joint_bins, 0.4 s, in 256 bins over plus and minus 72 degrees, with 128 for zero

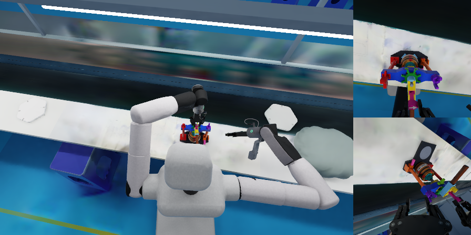R joints 78 98 -85 -119 -67 -57 -5, 339 -250 244, 29 57 -77, -31 82 49, 34. L joints -124 -5 129 -72 134 34 69, 383 -53 280, -16 -3 -99, 5 -100 2, 22. Camera -113 34 1297, 47 3 -88, 2 -100 -2

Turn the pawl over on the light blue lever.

128 128 128 128 128 128 128 119 128 126 130 129 128 129 126 0
